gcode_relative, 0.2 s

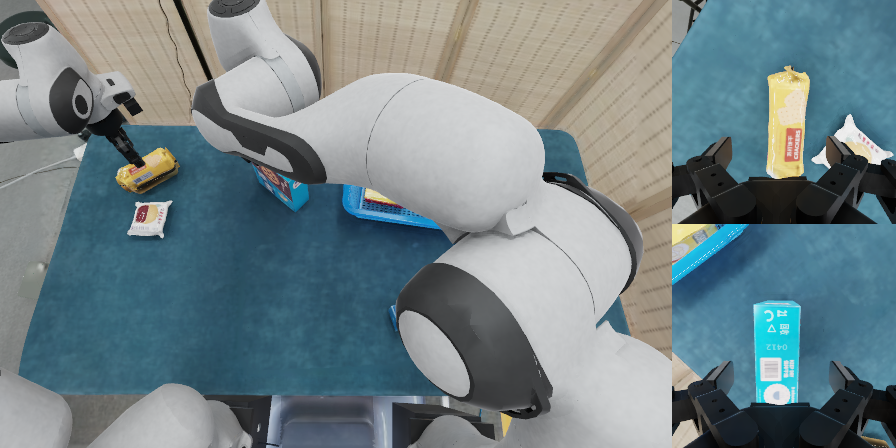R 571 152 221, 1 0 -100, -79 61 -1, 85. L 606 518 123, -1 0 -100, -75 -66 1, 85. Camera 135 -1 866, 39 2 -92, 6 -100 1

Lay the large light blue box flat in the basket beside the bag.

T1 G91 G1 X-0.8 Y-1.0 Z-1.1 A0.2 B0.0 C0.0 S85.0
T2 G91 G1 X0.4 Y0.1 Z0.3 A0.0 B0.0 C0.0 S84.9
